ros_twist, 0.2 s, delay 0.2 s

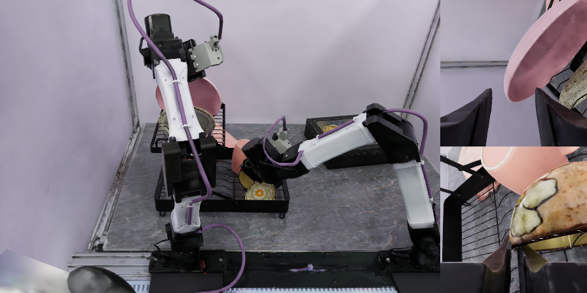R 286 142 117, 91 17 -37, -13 -73 -67, 6. L 302 328 423, 86 -31 -41, -50 -30 -81, 43. Camera -625 226 790, 83 -1 -55, 0 -100 0

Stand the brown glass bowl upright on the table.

right_twist: {linear: {x: -0.008, y: 0.000, z: 0.020}, angular: {x: -0.04, y: -0.37, z: 0.01}}
right_gripper: {position: 0.000}
left_twist: {linear: {x: 0.013, y: 0.010, z: -0.012}, angular: {x: 0.33, y: -0.08, z: -0.01}}
left_gripper: {position: 0.042}
